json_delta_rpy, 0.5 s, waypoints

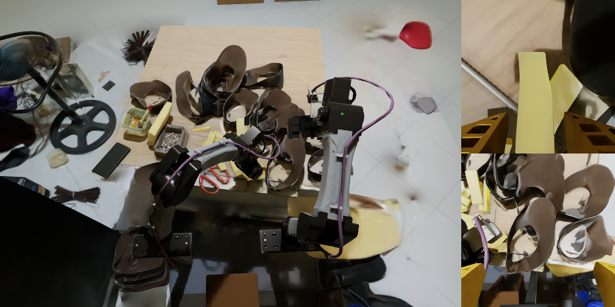R 276 -274 297, 46 1 -89, -2 -100 -2, 93. L 266 -111 30, 1 -31 -95, -76 -62 20, 44. Camera -145 -29 963, 47 0 -88, -4 -100 -2

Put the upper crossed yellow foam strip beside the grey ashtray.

{"right": {"position": {"x": 0.0, "y": 0.1, "z": 0.1}}, "left": {"position": {"x": 1.1, "y": -1.2, "z": -2.4}, "rotation": {"roll": -0.3, "pitch": -0.3, "yaw": 0.0}}}
